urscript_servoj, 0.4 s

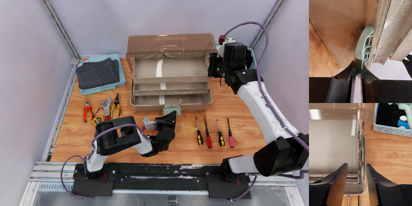R joints 12 81 78 -28 8 4, 413 -238 265, 84 4 -54, 5 -100 0, 34. L joints -71 119 42 63 -63 -103, 274 -64 89, 98 -12 -14, 14 0 99, 8. Camera -114 12 854, 50 2 -86, 2 -100 -2
servoj([0.2080, 1.4201, 1.3663, -0.4948, 0.1325, 0.0741]) # right
rq_move(157) # right
servoj([-1.2336, 2.0688, 0.7299, 1.1002, -1.0917, -1.8023]) # left
rq_move(231) # left

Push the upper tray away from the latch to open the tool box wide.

servoj([0.2050, 1.4482, 1.3649, -0.4431, 0.1229, 0.0706]) # right
rq_move(155) # right
servoj([-1.2336, 2.0673, 0.7354, 1.0613, -1.1087, -1.8080]) # left
rq_move(255) # left
